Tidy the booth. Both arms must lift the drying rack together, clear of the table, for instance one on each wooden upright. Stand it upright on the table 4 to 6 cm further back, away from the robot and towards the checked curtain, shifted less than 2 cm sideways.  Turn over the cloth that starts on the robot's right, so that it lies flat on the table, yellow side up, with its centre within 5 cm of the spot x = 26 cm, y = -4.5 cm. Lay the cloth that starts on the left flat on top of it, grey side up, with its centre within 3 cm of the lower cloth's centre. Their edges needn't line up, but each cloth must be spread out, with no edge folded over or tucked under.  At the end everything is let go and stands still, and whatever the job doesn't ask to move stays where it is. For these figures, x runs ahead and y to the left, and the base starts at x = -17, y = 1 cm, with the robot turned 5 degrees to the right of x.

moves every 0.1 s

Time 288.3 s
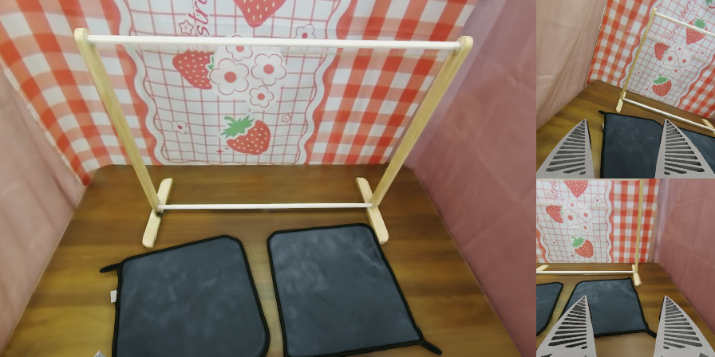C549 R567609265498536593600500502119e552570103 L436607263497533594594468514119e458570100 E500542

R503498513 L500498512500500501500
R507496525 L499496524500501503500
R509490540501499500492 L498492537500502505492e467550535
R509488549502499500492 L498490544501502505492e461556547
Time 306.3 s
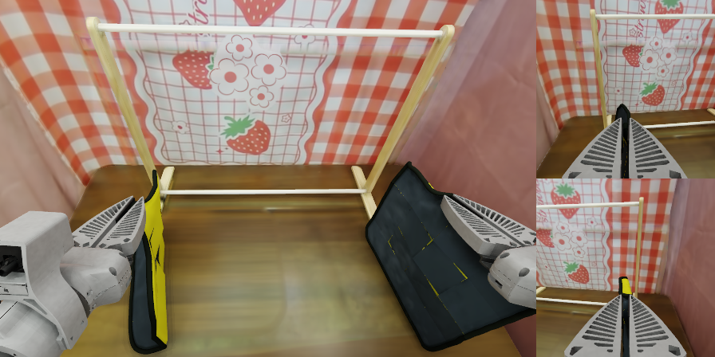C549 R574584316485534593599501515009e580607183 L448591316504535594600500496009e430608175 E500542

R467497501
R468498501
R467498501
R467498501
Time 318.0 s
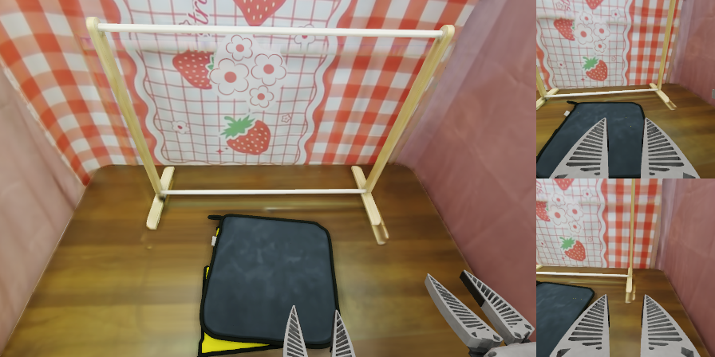C549 R581613296489536593599501512057e586597135 L522618283509535593600499491059e447609158 E500542

done
